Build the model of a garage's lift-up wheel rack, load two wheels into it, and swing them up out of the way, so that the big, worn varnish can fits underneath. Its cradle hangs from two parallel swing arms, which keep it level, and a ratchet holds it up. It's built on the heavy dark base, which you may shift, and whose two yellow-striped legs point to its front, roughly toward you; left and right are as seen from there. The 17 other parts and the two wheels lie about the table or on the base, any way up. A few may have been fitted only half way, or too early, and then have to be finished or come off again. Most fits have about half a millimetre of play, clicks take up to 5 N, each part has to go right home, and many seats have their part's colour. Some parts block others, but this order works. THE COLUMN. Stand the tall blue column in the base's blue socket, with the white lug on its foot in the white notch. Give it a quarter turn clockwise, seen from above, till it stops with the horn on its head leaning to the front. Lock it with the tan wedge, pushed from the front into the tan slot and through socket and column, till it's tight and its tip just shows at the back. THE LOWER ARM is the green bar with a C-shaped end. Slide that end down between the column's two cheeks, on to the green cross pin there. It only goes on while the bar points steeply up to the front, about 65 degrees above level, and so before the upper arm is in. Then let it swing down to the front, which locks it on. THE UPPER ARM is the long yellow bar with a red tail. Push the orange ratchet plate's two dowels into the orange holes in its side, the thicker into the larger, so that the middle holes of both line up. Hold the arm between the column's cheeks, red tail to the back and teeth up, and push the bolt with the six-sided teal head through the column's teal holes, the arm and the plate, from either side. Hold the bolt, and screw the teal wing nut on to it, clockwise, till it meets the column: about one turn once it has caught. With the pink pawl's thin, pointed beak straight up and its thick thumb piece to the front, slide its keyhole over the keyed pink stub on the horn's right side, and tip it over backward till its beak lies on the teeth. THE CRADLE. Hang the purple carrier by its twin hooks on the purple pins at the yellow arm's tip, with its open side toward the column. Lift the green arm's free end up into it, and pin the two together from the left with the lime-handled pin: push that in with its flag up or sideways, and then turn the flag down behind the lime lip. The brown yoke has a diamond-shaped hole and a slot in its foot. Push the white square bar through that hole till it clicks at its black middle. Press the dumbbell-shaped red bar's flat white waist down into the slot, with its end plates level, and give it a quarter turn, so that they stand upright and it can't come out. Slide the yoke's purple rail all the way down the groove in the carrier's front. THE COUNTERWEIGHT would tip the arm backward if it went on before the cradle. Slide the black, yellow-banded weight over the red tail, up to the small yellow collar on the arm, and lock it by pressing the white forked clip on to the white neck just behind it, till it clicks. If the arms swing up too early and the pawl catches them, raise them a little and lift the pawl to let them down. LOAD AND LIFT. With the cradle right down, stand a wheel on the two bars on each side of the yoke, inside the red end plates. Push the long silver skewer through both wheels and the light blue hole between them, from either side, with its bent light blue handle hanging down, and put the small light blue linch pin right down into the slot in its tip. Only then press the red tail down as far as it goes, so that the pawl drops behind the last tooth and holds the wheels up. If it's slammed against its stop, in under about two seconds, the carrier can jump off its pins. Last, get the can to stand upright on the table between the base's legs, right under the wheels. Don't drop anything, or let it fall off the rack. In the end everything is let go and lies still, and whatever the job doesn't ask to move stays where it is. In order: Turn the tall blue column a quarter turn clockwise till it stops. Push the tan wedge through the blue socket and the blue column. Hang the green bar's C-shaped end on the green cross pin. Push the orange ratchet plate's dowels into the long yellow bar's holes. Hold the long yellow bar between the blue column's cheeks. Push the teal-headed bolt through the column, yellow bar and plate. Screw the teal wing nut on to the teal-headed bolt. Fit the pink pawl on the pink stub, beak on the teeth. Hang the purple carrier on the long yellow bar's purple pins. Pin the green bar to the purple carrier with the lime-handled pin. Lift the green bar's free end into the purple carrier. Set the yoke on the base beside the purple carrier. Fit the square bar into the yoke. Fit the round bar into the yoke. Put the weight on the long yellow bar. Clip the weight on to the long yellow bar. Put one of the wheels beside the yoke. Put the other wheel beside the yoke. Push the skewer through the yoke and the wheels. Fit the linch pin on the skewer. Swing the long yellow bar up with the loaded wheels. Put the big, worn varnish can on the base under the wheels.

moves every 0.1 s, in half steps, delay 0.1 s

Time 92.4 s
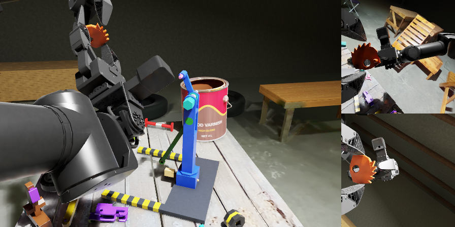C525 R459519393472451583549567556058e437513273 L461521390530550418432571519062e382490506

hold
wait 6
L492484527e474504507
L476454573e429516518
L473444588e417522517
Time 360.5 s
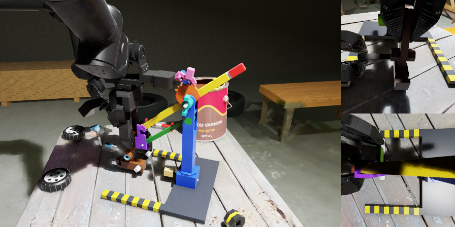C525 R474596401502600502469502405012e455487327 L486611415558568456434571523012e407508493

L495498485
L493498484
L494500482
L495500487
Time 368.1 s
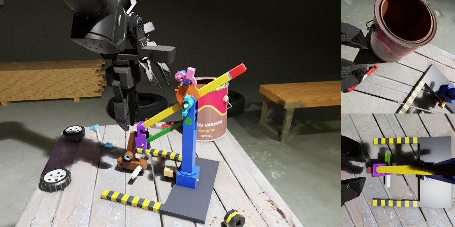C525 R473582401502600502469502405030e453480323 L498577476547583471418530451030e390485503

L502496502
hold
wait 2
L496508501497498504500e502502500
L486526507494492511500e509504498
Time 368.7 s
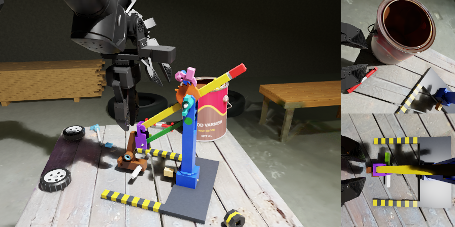C525 R473582401502600502469502405030e453479323 L498575477548583471419529450030e389485503

L470552514487486522500e518506494
L455572517483480533500e529510490
L446586523478474538500e535516487
L445588519475470542500e540520484
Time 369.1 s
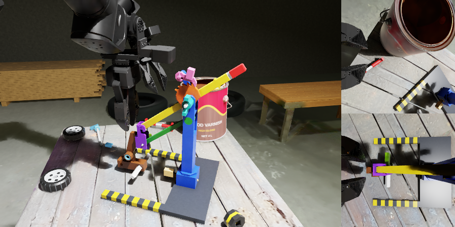C525 R473582401502600502469502405030e453479323 L493583478539586467421513440030e392486502

L445586519473468541500e545526481
L452576512471466539500e545530479
L461564510470464535500e544534477
L474554505471464531500e542538476
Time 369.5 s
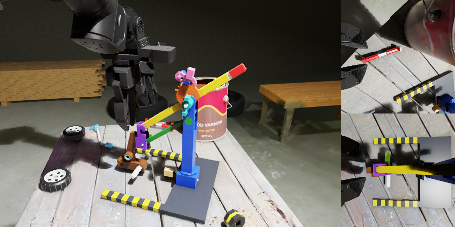C525 R473582401502600502469502405030e453479323 L482600480522586453441474424030e402491497

L487544503472466525500e538540475
L500534500476470517500e534540474
L506526499481474512500e529536478
L511518498484480509500e523532480
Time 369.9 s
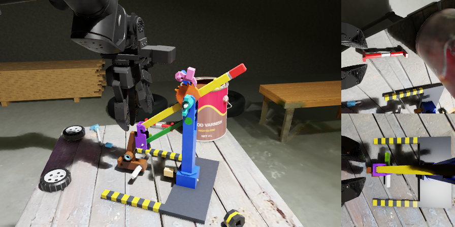C525 R473582401502600502469502405030e453479323 L481606479522578441465450421030e409498493

L511514498487486505500e518526483
L506510499493492503500e510518490
L500508502e503506496
hold
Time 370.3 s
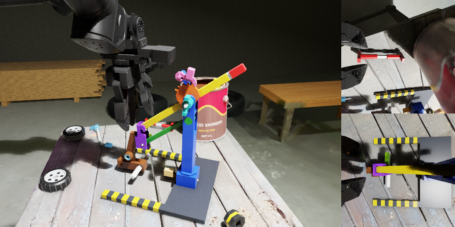C525 R473582401502600502469502405030e453479323 L483608479525574437474443422030e412503490

hold
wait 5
L501506494500500500494
L504512489500500500494
L505514487500500500495
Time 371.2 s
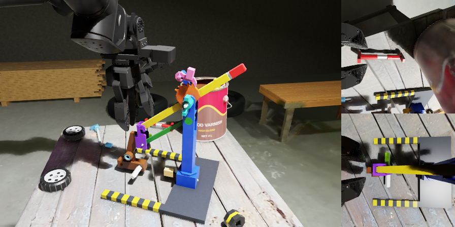C525 R473582401502600502469502405030e453479323 L483609479525574437474443422029e412503490

L504508493
L503506495
L506508493498498500500
L506510491
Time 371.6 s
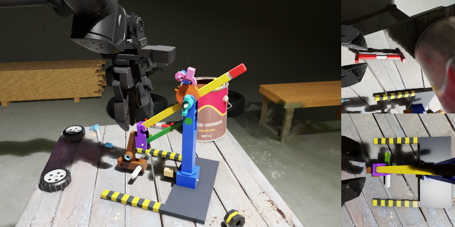C525 R473582401502600502469502405030e453479323 L483611477525574437475442422025e413504489

L504510493
L503506495
L505504495
L505504495
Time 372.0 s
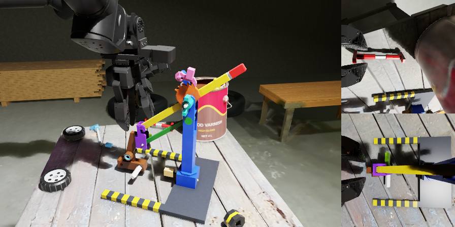C525 R473582401502600502469502405030e453479323 L484613475525573437475442423025e413506488

L506506493
L503506495
L503506495
L505504495
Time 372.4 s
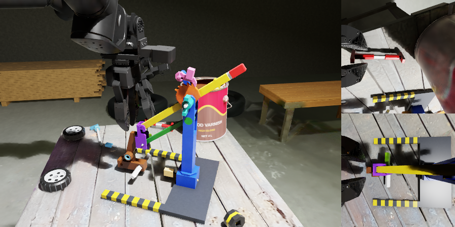C525 R473582401502600502469502405030e453479323 L484614474525573437475442423025e414507488

L506506493
L505504497
L503506496
L505506497
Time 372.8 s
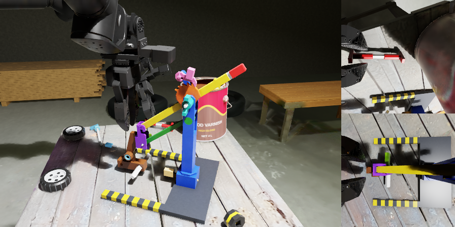C525 R473582401502600502469502405030e453479323 L484615473525573437475442423025e414508487

L506506493
L505504495
L502502498
hold
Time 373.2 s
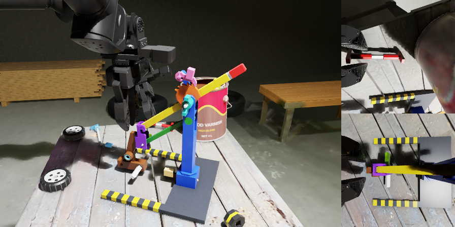C525 R473582401502600502469502405030e453479323 L485616472525573437475442423025e415509486

hold
hold
L502500500500500500476
L502500500500500500476
L500500500500500500483
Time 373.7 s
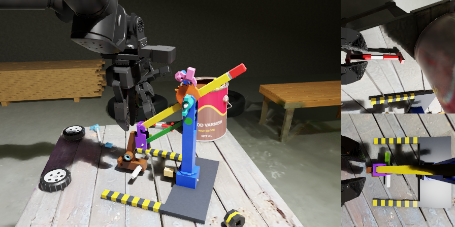C525 R473582401502600502469502405030e453479323 L485616472525573437475442423015e415509486

L500500498500500500489
L500500498500500500489
L500500500500500500489
L498488500
L498476500
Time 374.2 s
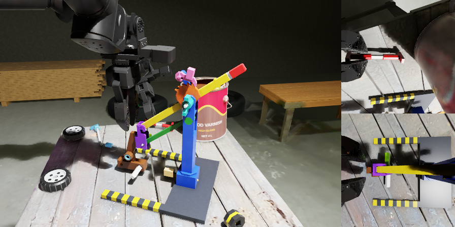C525 R473582401502600502469502405030e453479323 L485616472525573437475442423012e415508487

L500442502
L501416504
L505438505
L505476503
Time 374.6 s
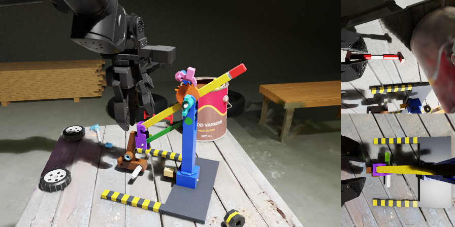C525 R473582401502600502469502405030e453479323 L485605472525573437475442423012e412500490

L495502503
L497502504
L497502504
L497502504
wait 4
R502448500e494480489
R500352500e484444468
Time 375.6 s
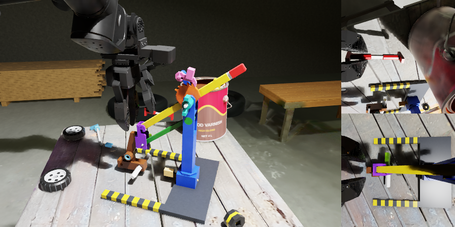C525 R473580400501600501469501405030e453478323 L485603472525573437475442423012e412498490

R502320502e477432462
R504392509505500495500e486458479
R499474504
R496504499
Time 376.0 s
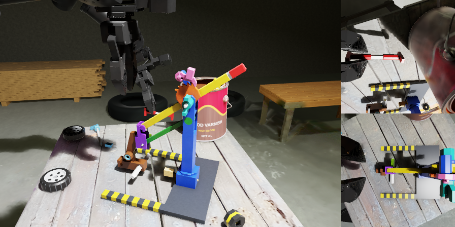C525 R473556401502600502469503405030e450470318 L485603472525573437475442423012e412498490

hold
hold
R516514481498510502500e504508493
R555550432493536505500e508528473
R593594360488568508500e512550445
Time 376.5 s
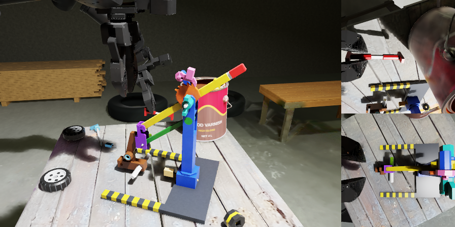C525 R475558398502600501464501407030e451471316 L485603472525573437475442423012e412498490

R600630296480586508500e509566426
R574642266474588509500e504568425
R538626283474574509500e499560436
R509582349480548508500e497542456
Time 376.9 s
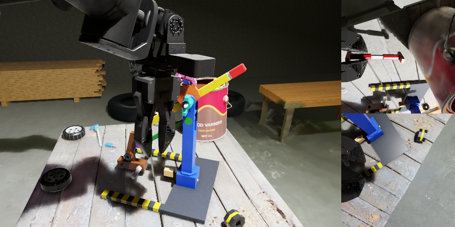C525 R493582359494599487419488442030e452482304 L485603472525573437475442423012e412498490

R499536436491520504500e498518481
R500508490
hold
hold
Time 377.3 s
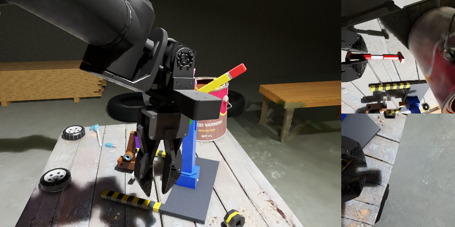C525 R493589345490598482412483456030e452487300 L485603472525573437475442423012e412498490

hold
R512506502503500496500e500504500
R545524511508500489500e504516503
R582546519516500481500e507532508
R612562524522500474500e508544512
R625566520523502468500e507550514
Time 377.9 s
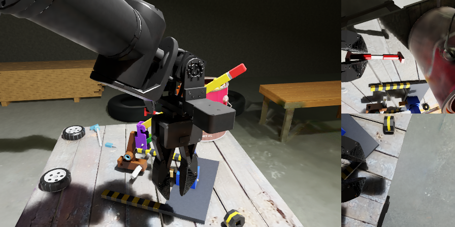C525 R506595349500600491411496454030e452490301 L485603472525573437475442423012e412498490

R624562512523504468500e505554513
R609554505521504470500e504550511
R587540496516504475500e502542509
R550526496507502485500e501528506
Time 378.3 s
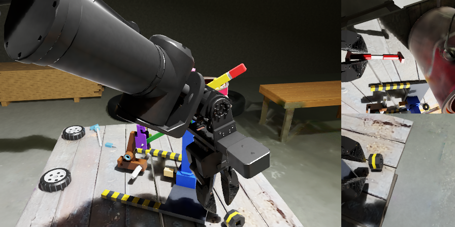C525 R528605352521598506412521457030e453499303 L485603472525573437475442423012e412498490

R519512496e501514504
R504502503
hold
hold
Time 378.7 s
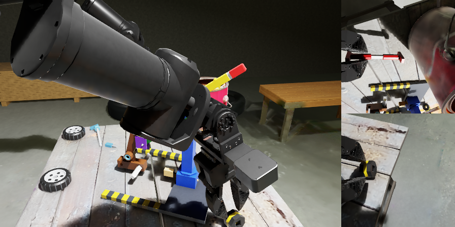C525 R534608351527596509414528458030e454502304 L485603472525573437475442423012e412498491

hold
L499498506502502498490e498496502
L493496525511506496490e490484508
L487490550521512490490e478470518
L482480568526516483490e464458527
L476474577531520480490e450450532
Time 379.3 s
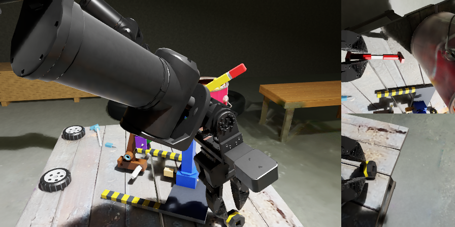C525 R534608351527596509414528458030e454502304 L483603479525578443467452419012e408494493

L471468571532524476490e437448536
L474462554529528471490e427452536
L474458527525532467490e421458534
L479454494520534463490e416466531
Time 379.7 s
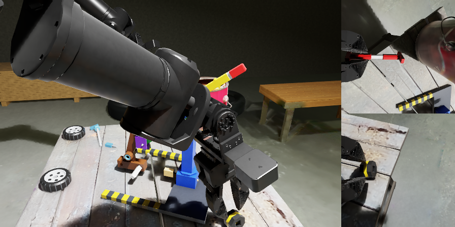C525 R534608351527596509414528458030e454502304 L478598492529585456448475418012e398486499

L484450458511536459490e416480529
L491446427505536458490e419492524
L491446406500534459490e428500520
L494442394496530460490e439506516
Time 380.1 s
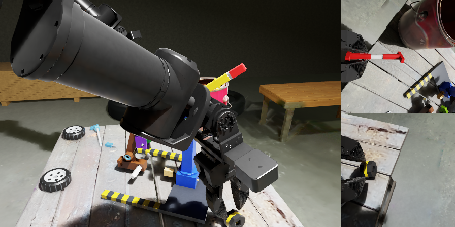C525 R534608351527596509414528458030e454502304 L475588485543579456424505435012e381482505

L493444398493526466490e450510512
L493454415493522474490e465512509
L497468446495514485490e481508504
L499484477497504493490e491504502
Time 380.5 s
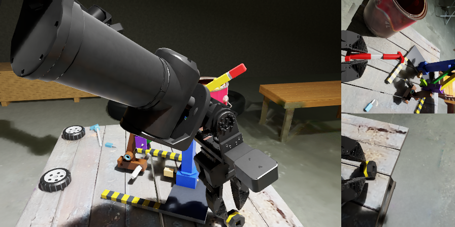C525 R534608351527596509414528458030e454502304 L473579467550567445417521449012e372484507

L501494494
hold
hold
hold
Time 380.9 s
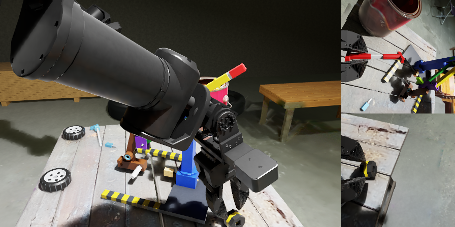C525 R534608351527596509414528458030e454502304 L473578465551566445417522449012e371484507

L500502498e502502500
L497514495504504499490e504504501
L492530488511508498490e508508500
L487542483515512497490e512510501
L485552476520516494490e516514499
